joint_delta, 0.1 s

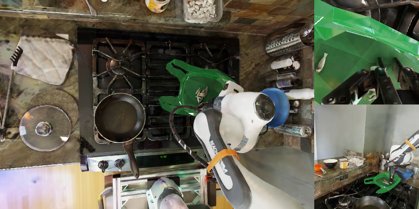R joints -25 -2 7 -144 1 142 -37, 437 -144 75, 0 0 -100, -30 95 0, 20. Camera 452 209 770, -1 -21 -98, 0 -98 21

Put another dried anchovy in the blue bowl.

R501510502509492500507501
